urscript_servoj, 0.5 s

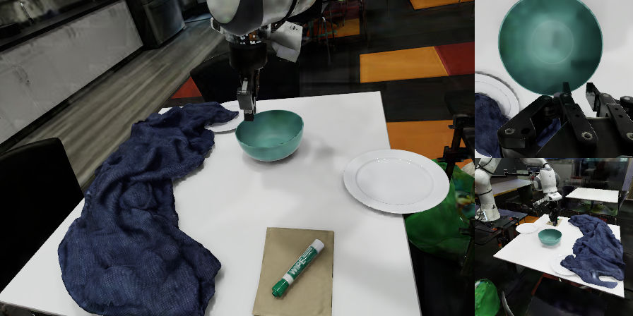R joints 46 38 -52 -115 49 143 -40, 636 -47 138, 18 -2 -98, -6 100 -3, 28. Camera 433 530 465, 34 -74 -59, -94 -26 -22
servoj([0.7974, 0.6701, -0.8989, -2.0074, 0.8508, 2.4934, -0.7007])
rq_move(175)

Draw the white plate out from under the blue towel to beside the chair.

servoj([0.4587, 0.9613, -0.8437, -1.6219, 0.9635, 2.3922, -0.4959])
